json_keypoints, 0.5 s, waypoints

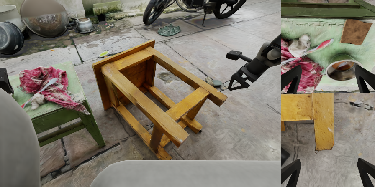R 511 -348 445, 19 18 -97, 65 -76 -1, 85. L 351 502 538, 17 11 -98, -51 86 1, 80. Base. Camera 64 60 845, 69 0 -72, 0 -100 0
{"right": {"points": [488.2, -369.7, 560.9, 477.0, -308.5, 445.6, 545.1, -388.3, 444.4]}, "left": {"points": [330.3, 488.4, 655.5, 325.3, 544.8, 538.6, 376.7, 459.3, 537.6]}, "base": [0.0, 0.0, 0.000]}

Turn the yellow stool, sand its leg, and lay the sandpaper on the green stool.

{"right": {"points": [488.2, -369.7, 560.9, 476.2, -307.6, 445.6, 545.9, -389.2, 444.4]}, "left": {"points": [290.5, 542.7, 629.7, 285.2, 599.5, 513.1, 335.2, 513.9, 511.3]}, "base": [0.0, 0.0, -0.001]}
